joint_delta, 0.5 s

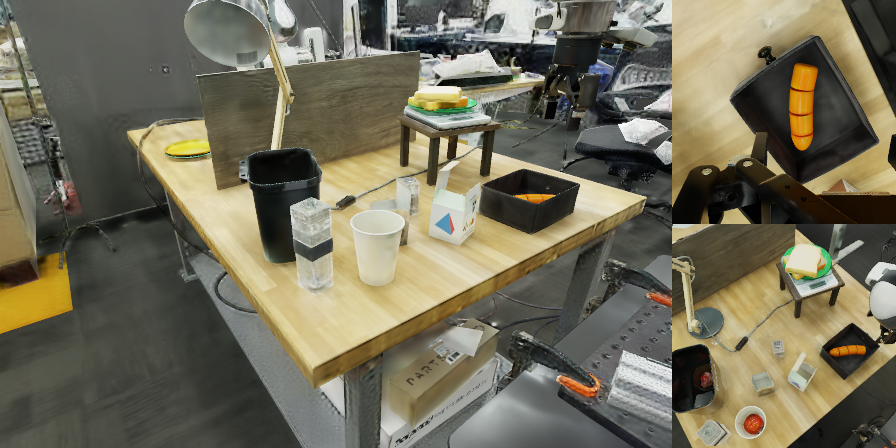R joints -44 6 9 -135 1 141 -94, 420 -284 197, 0 1 -100, -83 56 0, 87. Camera 1 554 420, 73 -50 -46, -58 -82 -4

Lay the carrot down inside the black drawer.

done
